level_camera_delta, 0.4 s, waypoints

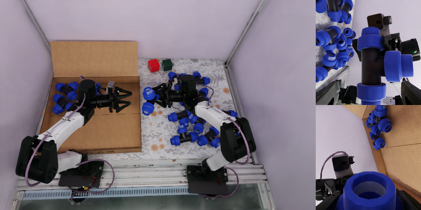R 33 774 497, -93 31 21, 25 93 -27, 55. L -81 752 459, 95 19 27, 14 -97 18, 63. Camera 989, 6 87 50, 100 -7 0

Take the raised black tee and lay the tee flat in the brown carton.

R503465482519484524486 L525488446513525486499
